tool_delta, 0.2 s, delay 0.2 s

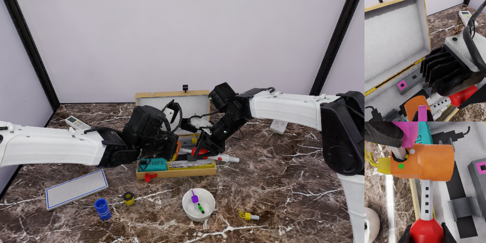R 43 572 527, -61 79 -2, 15 14 98, 30. L -32 513 525, 45 54 71, 85 -2 -53, 7. Camera 663, -1 65 76, 100 1 0

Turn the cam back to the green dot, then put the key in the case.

R498500500499499501488 L497504503463504519494
